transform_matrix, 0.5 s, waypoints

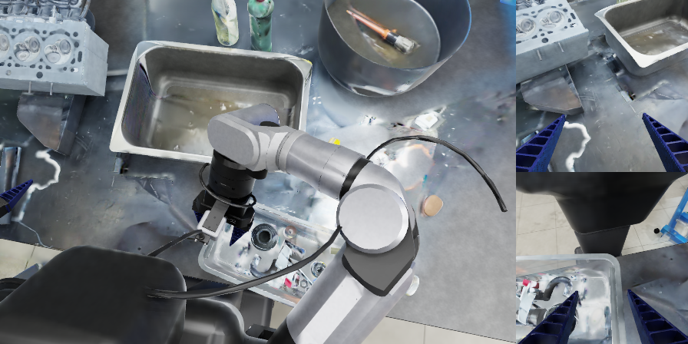R 187 -64 176, -70 13 -70, 20 98 -1, 65. L 251 420 217, 77 -30 -57, -37 -93 -2, 103. Camera 182 -169 874, 24 6 -97, 17 -98 -2
right matrix: -0.688 0.196 -0.699 0.187 0.145 0.981 0.132 -0.064 0.711 -0.010 -0.703 0.176; gripper: 0.065
left matrix: 0.522 -0.373 0.767 0.251 -0.224 -0.928 -0.298 0.420 0.823 -0.017 -0.568 0.217; gripper: 0.103

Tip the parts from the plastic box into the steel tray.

right matrix: -0.439 0.679 -0.588 0.233 0.601 0.709 0.370 -0.128 0.668 -0.191 -0.719 0.179; gripper: 0.066
